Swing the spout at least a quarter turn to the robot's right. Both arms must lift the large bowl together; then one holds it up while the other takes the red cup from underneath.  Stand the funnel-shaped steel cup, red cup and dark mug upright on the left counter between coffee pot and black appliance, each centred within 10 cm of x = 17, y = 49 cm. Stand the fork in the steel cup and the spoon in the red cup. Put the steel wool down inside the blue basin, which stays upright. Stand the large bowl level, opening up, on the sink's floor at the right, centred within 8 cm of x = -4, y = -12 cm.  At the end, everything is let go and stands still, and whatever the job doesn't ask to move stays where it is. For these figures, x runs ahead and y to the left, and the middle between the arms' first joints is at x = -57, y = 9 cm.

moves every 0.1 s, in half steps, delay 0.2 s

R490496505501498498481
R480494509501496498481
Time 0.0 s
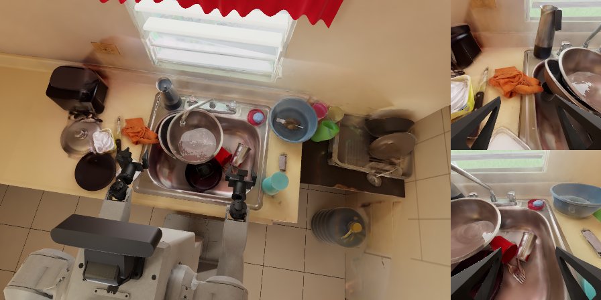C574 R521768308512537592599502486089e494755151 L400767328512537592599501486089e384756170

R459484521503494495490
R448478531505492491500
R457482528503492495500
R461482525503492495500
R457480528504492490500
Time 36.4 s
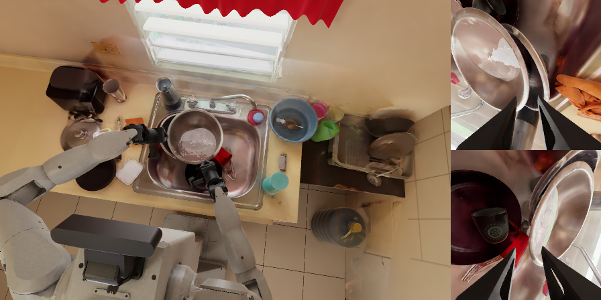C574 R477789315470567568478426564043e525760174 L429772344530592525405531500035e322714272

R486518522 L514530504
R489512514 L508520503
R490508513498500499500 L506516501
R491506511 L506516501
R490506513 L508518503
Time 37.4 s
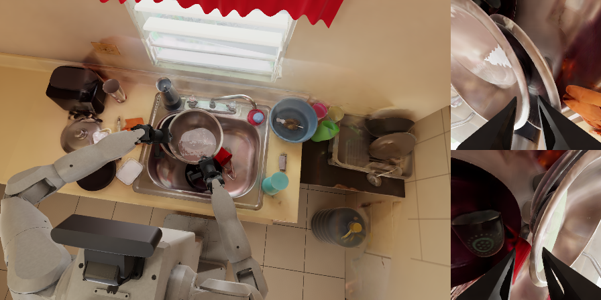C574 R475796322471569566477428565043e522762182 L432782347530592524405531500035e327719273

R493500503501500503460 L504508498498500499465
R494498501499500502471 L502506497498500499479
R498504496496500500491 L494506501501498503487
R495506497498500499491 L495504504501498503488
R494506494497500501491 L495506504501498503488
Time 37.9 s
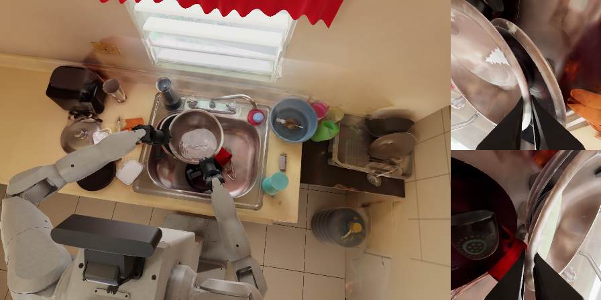C574 R474795324470567568478426564010e521763183 L434783346532592523405532502013e327719273

R496506495 L494504501
R495504497 L496504502
R495504497 L496504502
R497504498 L496504502
R497504498 L496504502
R497502498 L496504502
R497502498 L496504502
R497502498 L497504501
R497502498 L497504501
L496502502
L497504501
L497504501
L496504502
R499494497 L497496501
R501488498 L500490500
R504470498 L502474501
R510454499 L506458501
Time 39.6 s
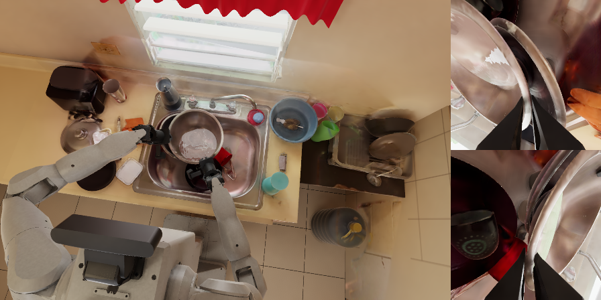C574 R474795324471568568478426564010e521763183 L434783346531592523405531501013e327719273

R515436502 L512438503
R521420508508500498491 L519422507
R523410512510502499491 L523412512505500496490
R523410512510502499491 L520412513505500496490
R520422510508500498491 L519420512506500494490
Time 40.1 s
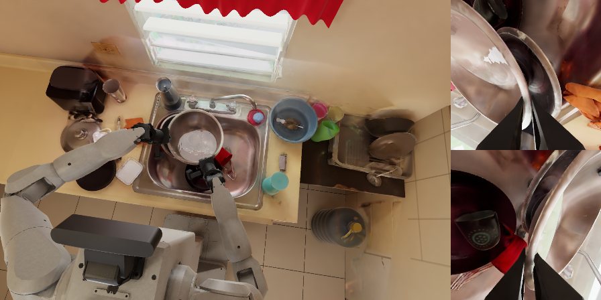C574 R475787322470571564479429568010e522762183 L434775344528594520404529500013e327717275

R519428512508500498491 L518426513506500494490
R515444509508500498491 L514444511505500496490
R513456510508500498491 L513456510505500496490
R511468509508500498491 L510468511503500495490
R509476508506500499491 L508478510503500495490
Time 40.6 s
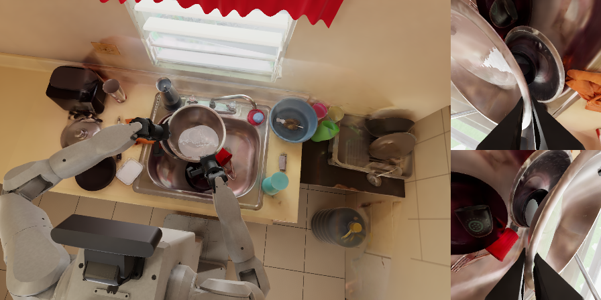C574 R478775322470570565479429567010e524762185 L437763344528594521404529500013e327714278

R508480510506500499491 L507480511503500495490e503504499
R508480510506500499491 L505480510505500496490
R509480508507500497491 L506482509505500496490
R509482508508500498491 L505484510
R506484506506500499491 L504484509
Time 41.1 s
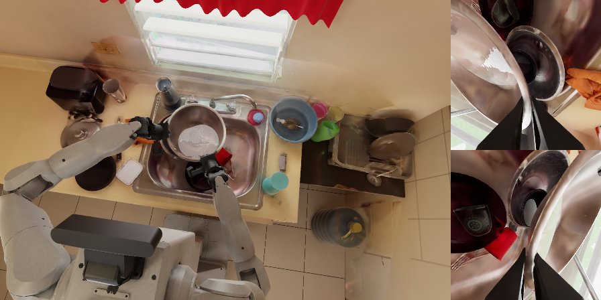C574 R478774322470570565479429567010e524762186 L437761344529594521404529500013e328715278

R504490505 L503488507
R501494503 L501494506
L500498504
hold
hold
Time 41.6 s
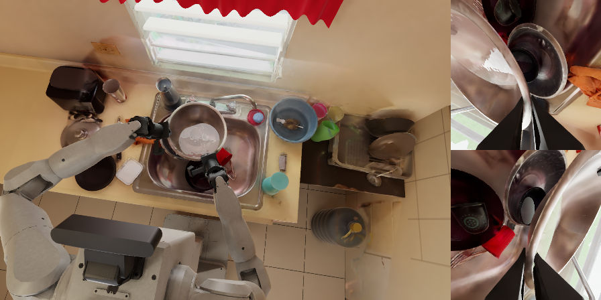C574 R479772323471569567478427565010e525762186 L438759345530593522405531501013e328714278

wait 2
L499500502500500500528
L500500500500500500528
L499500497500500500523
R507496507 L509504482495504497505
R505494508 L507508481496504500500
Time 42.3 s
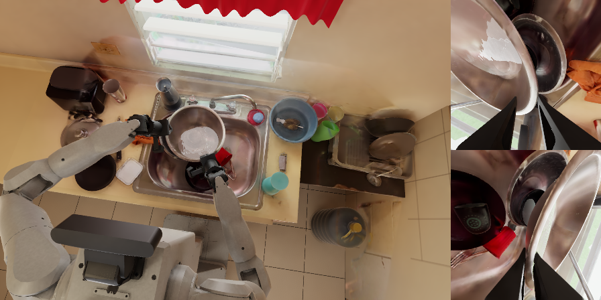C574 R478772322470570565476429566010e525762186 L436758348529592525405530499036e328714278

R506494506 L505506489
R506496506 L501504494
R504498505 L500504496
L500502496
hold
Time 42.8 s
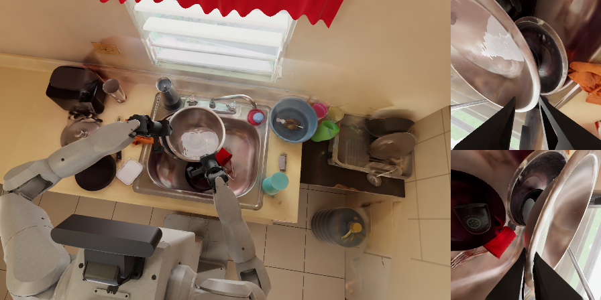C574 R478772322470569566477428566009e525762186 L437758347530592524405531500038e328714278

hold
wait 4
L498494499
L495486497
R513496498 L495468490
R526492495 L492456486501496498500
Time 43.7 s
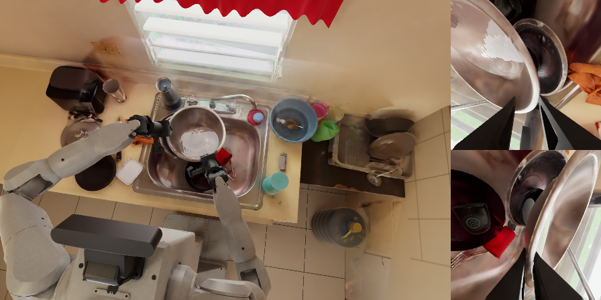C574 R478772322470569566477428566009e525762186 L438758346530593523405531500038e328714278

R552486492500498500492 L506454483504492498495
R568484485501494498492 L516460477507488497495
R559490485499494497492 L521472478506490499500
R558486482 L531482472505490496500
R557480481498494499492 L538490472505488496500
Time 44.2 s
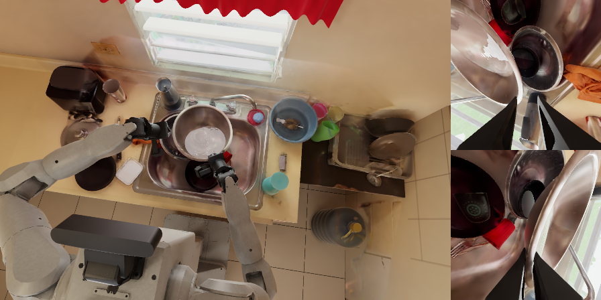C574 R489769322469568566477427565009e531760184 L438750341529592526405531495034e326713278

R560472478500492500492 L542494467505486496500
R550484484 L536494473504490498500
R548480483 L538498476504490498500
R546472479498494499492 L542500481504486498500
R551462475498492499492e556470485 L549504478505484496500
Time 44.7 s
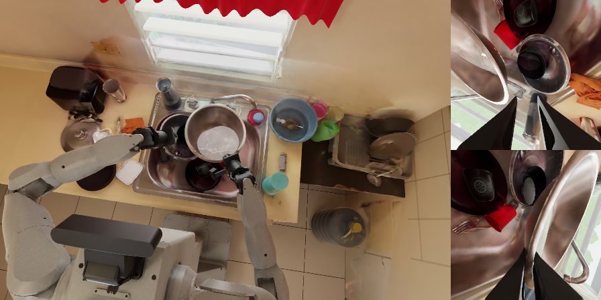C574 R503763319468568566475427564009e541756181 L446748334528590533407533486034e331717279

R550474484e550474488 L544502478505492496500
R548474483498496496492 L544508485504492498500
R548468480498494499492 L546512493504486498500
R554460477500492500492 L557516495505484496500
R547474482 L550514491503490495500
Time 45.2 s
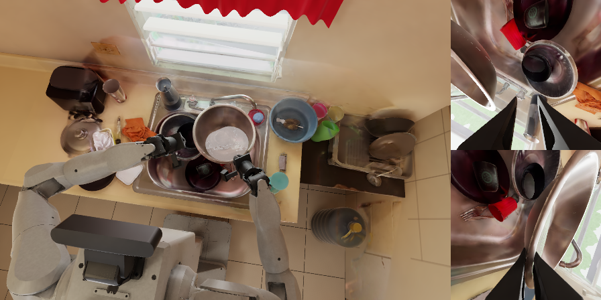C574 R514754316465568564473427563009e550751179 L455749331525589539409535477034e339723281

R542476481 L548516494504490498500
R543470480498494499492 L551520501506486499500
R556460478498492499492 L562522503507484497500
R550474484498496496492 L553514495503490495500
R548480487499496497492 L549516497502488497500
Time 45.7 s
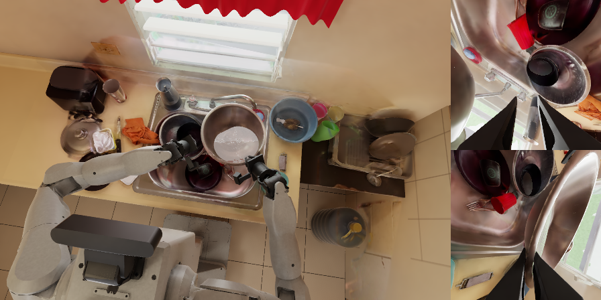C574 R526745311462568563471427562009e558745176 L466754330521587546413538468034e351729283

R553482486497494501492 L550522503504484498500e552510515
R566480484497494501492e540462485 L562524506507482497500e564510518
R554488489 L550512498504492498500
R552494492498496496492 L548504506507490497500
R556496492498494499492 L550512507507486497500
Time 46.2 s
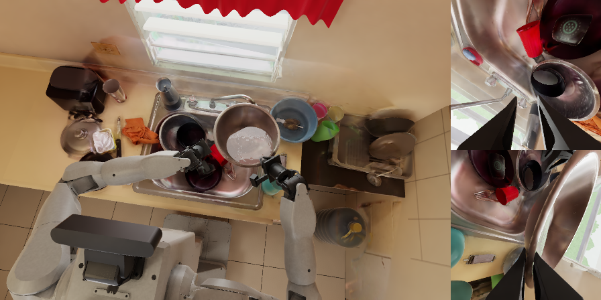C574 R540738309461568562469427561009e566739174 L479761328517585549418540459034e364734284

R572496493497494501492 L558522505507482497500
R563496497 L551516494502490497500
R556500497498496499492 L553520495505488496500e553506505
R554500496 L557532500505484496500e562512498
R560500497498496499492 L555534506507484497500
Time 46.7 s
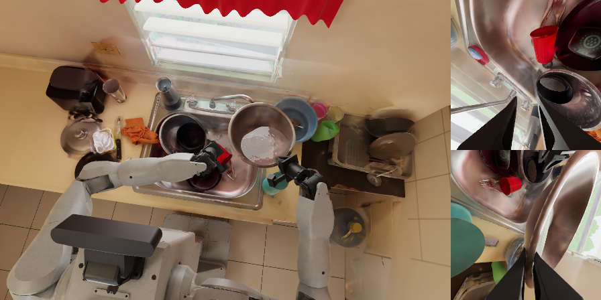C574 R554736308460569560467428560009e572733173 L490764329513582555424544452034e378737285

R552500499e525472497 L556538497505484496500
R532500498e524474496 L548550494505482496500
R519498495 L541562495504482498500e562546445
R515502495 L535568493504484498500e558554430
R507504497 L532576487504484498500
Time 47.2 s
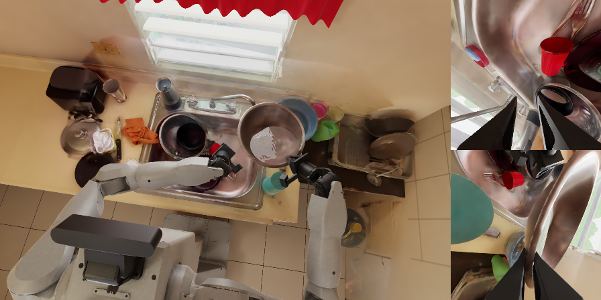C574 R565735308458569559465428560009e576729173 L501774330506579561433548444034e391741282

L527580484501484498500
Re513484494 L518554490501490498500e542540432
Re514482492 L516538501504490498500e542540425
R502502497 L515540498504490498500e541536426
R504504498 L516552482500492500500
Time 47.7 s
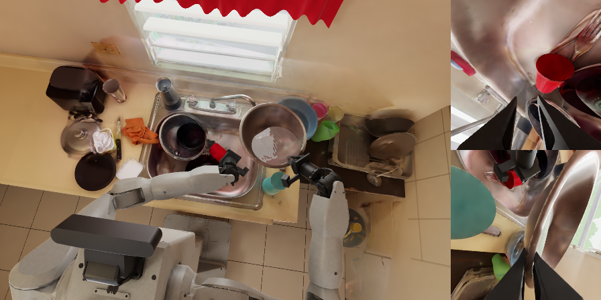C574 R566735308458569559465428559009e577728172 L507789329500577564441552438034e402750268

L514542481498494499500
L508522498501494498500e529516452
L506510509504494498500e529516450
Re510484495 L509516496
Re513482494 L510526480
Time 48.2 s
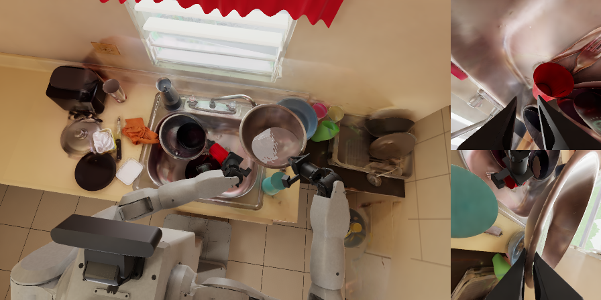C574 R566736308458570558464428560009e578726172 L509796330497575566446554436034e409756256

L504520493500496500500e521508466
L504512505e526508462
L507512500
L510512487
L503504495
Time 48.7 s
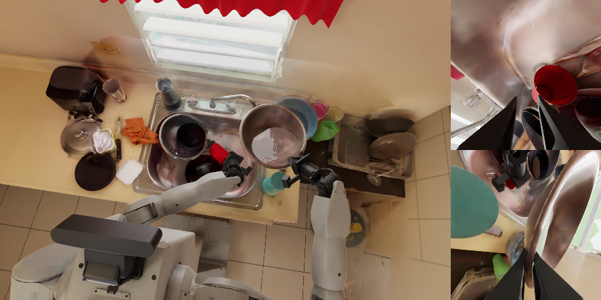C574 R566736308458570558464428560009e579724171 L510800329495574567448555435034e414758248

hold
L498498503
L500498504
L500498504
L500498504
L498498503
L500506504503498502500
L501512503504500505500
L500526507508500510500
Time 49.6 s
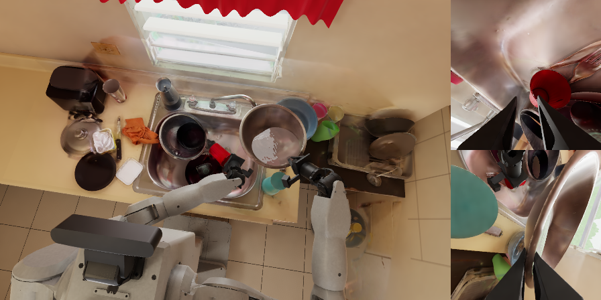C574 R566736308458569559465428560009e580724171 L511801328495575566448554434034e415758246

L505532508509502512500e529500480
L502534513508502510500e530500478
L503534507503500507500
L501532503501500506500
L499520506
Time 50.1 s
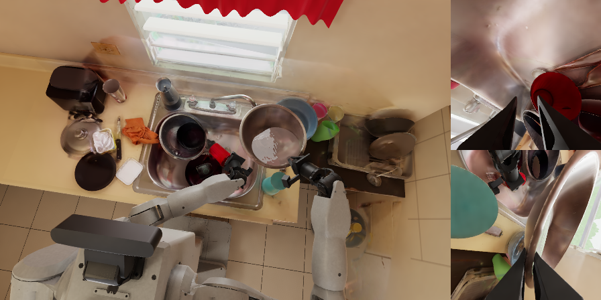C574 R566736308458569559465428560009e580724171 L511807331490569571443555439034e419758245

L499510509
L501506510e512500491
L503506511502500501500e514500490
L500510507
L499514502
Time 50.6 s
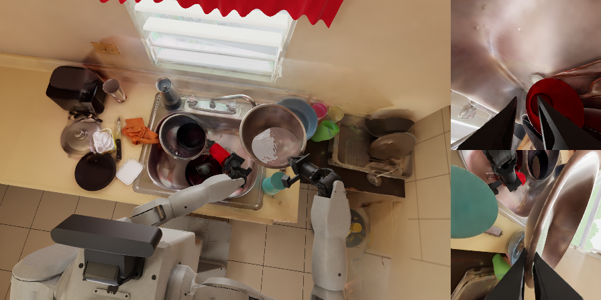C574 R566736308458569559465428560009e580724171 L510811334489568572442555439034e421757244

L499510506
L499508502500500500466
L500504500500500500466
L503500499498500499480
L501502498498500499493
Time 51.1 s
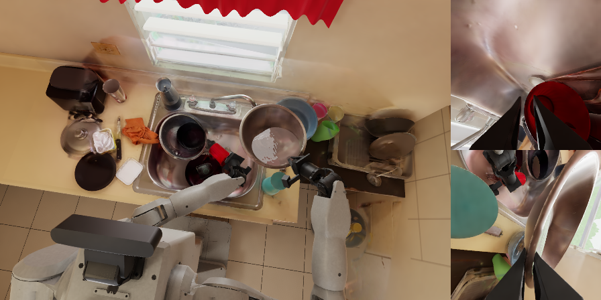C574 R566736308458569559465428560009e580724171 L510813335488568573442554440014e422757244

L500502500500500500493
L498502499500500500493
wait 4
L502486501
L504472500
L510440504
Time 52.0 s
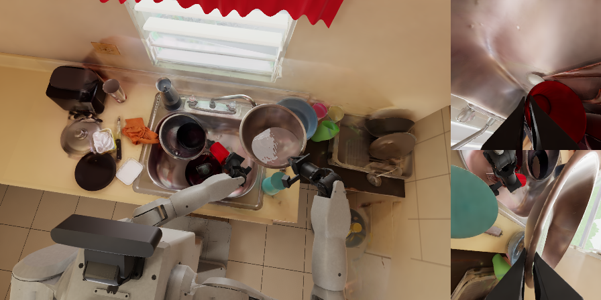C574 R566736308458569559465428560009e580724171 L510813335488568572442554440008e422757244

L512414507
L513396513
L513392513
L509420508
L506446506
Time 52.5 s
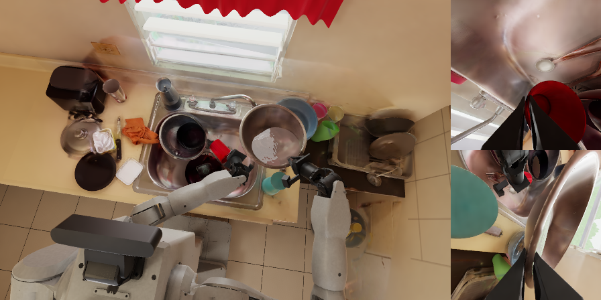C574 R566736308458569559465428560009e580724171 L511798335488569571442553438007e421756247

L501478503
L500494500
hold
hold
hold
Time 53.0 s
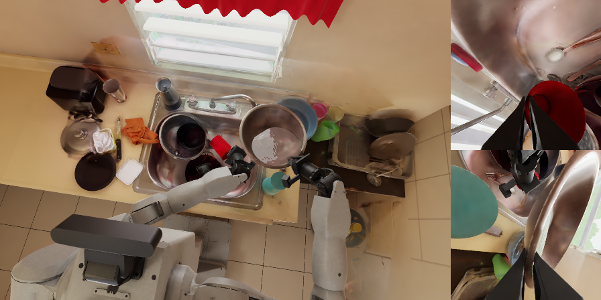C574 R566736308458569559465428560009e580724171 L512788336488569572442554439007e420756249

L494486501499502497493
L489476503497502493493
L476448504497502486493
L465428507496504479493
L452408510496506472493
L442400511495506471493
L426410513493506470493
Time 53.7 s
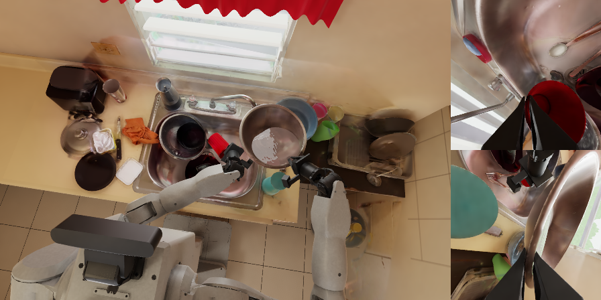C574 R566736308458569559465428560009e580724171 L508777336499571570447559439007e414757250

L419422513494506468493
L417452510495504474493
L419474506495504481493
L427484504494506482493
L451490503496504488493
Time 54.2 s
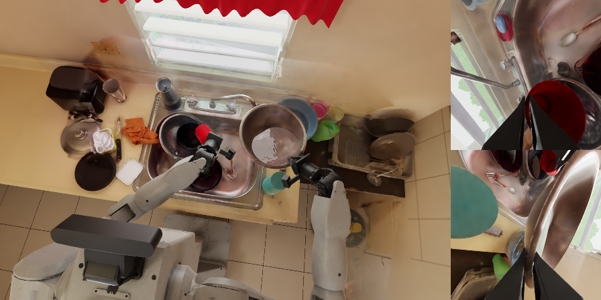C574 R566736308458569559465428560009e580724171 L491757340520572566460568438007e397760249

L446486507498502487493
L441482508496504483493
L430478506495504481493
L440490510499500490493
L447490505497502489493
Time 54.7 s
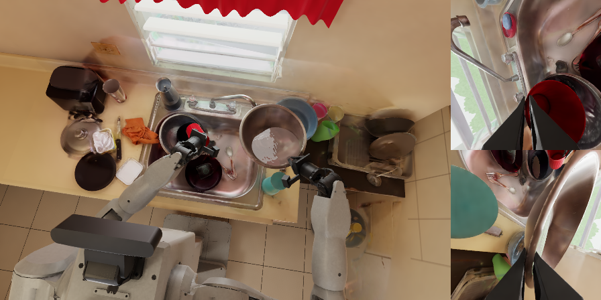C574 R566736308458569559465428560009e580724171 L477753341534571561468570436007e385761244

L445484501494506482493
L429478508496504479493
L440488510500500488493
L449492503496502488493
L449484499494506482493
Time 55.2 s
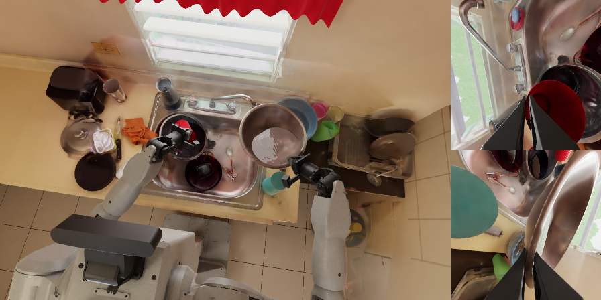C574 R566736308458569559465428560009e580724171 L461749345544567560476573435007e374761239

L428476510495504481493
L442486511499502490493
L450490504496504488493
L447482502496504483493
L428478510495502481493
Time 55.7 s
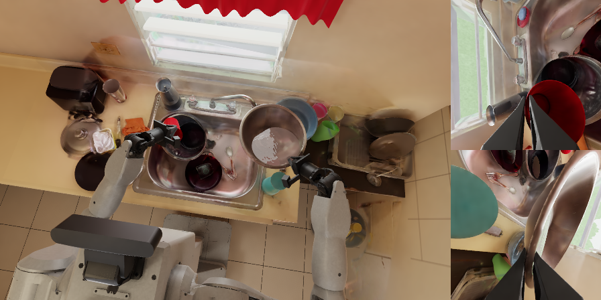C574 R566736308458569559465428560009e580724171 L448745346554563555483572433007e366760235

L445488509498500487493
L455492508495500485493e473494490
L448492512494498482493e476494490
L437490518493496484493
L430496534492486486493
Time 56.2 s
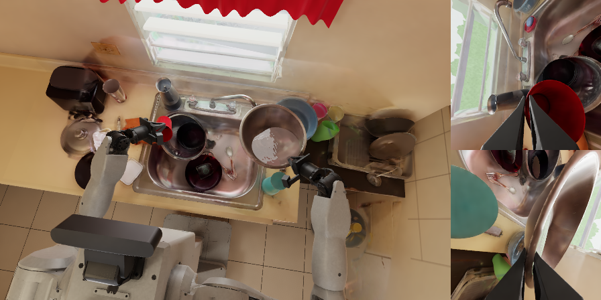C574 R566736308458569559465428560009e580724171 L436741348565556552493572431007e361760232

L443500535488480481493
L466502524491486488493
L469506530491480488493
L463510541486472484493
L453510553484466481494
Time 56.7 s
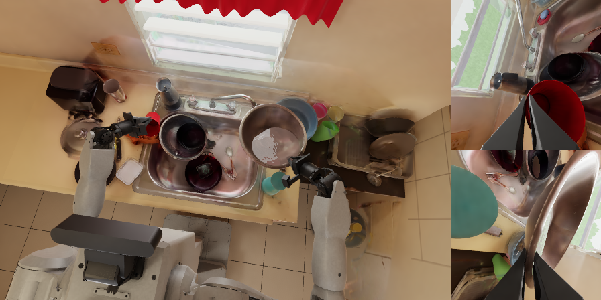C574 R566736308458569559465428560009e580724171 L421740355564552556510567426007e361760231

L452508555485466482494
L454504556485466482494
L453506553485466482494
L454506556485466482494
L452506555485466482494
